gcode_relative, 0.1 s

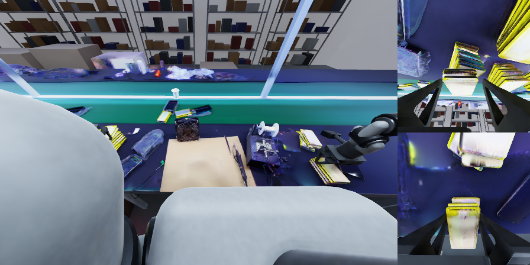R 309 -505 46, 9 -1 -100, -8 -100 0, 61. L 410 518 97, 41 2 -91, -8 100 -2, 81. Base. Camera 65 61 494, 70 -1 -72, -1 -100 0

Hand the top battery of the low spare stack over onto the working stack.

T1 G91 G1 X1.3 Y0.2 Z19.5 A0.4 B-0.7 C0.1 S20.2
T2 G91 G1 X0.8 Y-6.6 Z17.9 A-0.1 B-0.7 C-0.6 S81.8
